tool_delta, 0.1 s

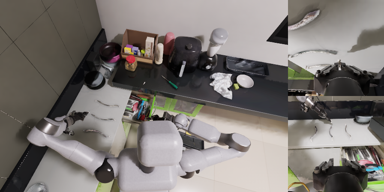R 29 1151 479, -79 56 23, 28 0 96, 23. L -452 1218 580, 37 65 66, -89 5 45, 6. Camera 1268, 1 85 52, 100 -2 0

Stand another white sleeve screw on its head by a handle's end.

R500500500500500500501 L523508512500501507494
